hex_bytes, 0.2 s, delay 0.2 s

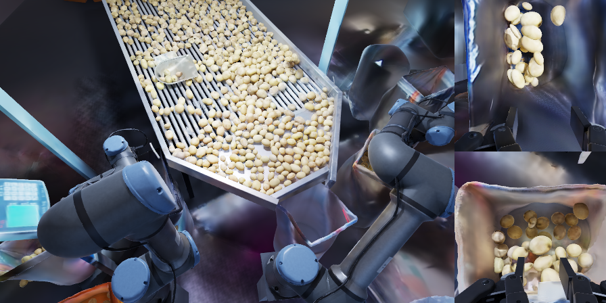R 794 1020 695, -19 97 13, 58 0 81, 37. L -390 1020 498, 0 100 0, 93 0 38, 55. Camera 1064, -1 83 55, 100 1 0

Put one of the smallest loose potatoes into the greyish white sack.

done
